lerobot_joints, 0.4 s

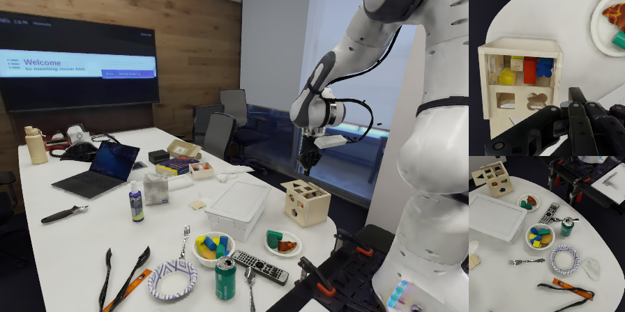R joints -16 14 -14 -134 6 150 -24, 449 -263 260, 2 -1 -100, 20 98 0, 0. Camera -35 572 662, 70 -62 -34, -66 -75 2
{"j1.pos": -15.8, "j2.pos": 14.4, "j3.pos": -14.3, "j4.pos": -134.4, "j5.pos": 5.5, "j6.pos": 149.6, "j7.pos": -23.6, "grip.pos": 0}

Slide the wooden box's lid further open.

{"j1.pos": -20.9, "j2.pos": 23.3, "j3.pos": -13.5, "j4.pos": -127.1, "j5.pos": 10.2, "j6.pos": 150.3, "j7.pos": -29.3, "grip.pos": 0}
